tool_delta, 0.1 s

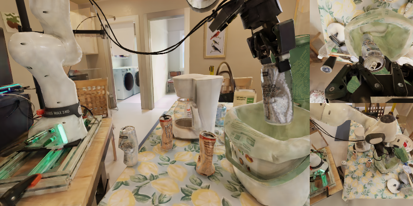R 293 29 387, 32 94 -11, 12 7 99, 57. Camera 384, -1 25 97, 100 5 0

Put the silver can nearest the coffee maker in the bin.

R505498548501497500499
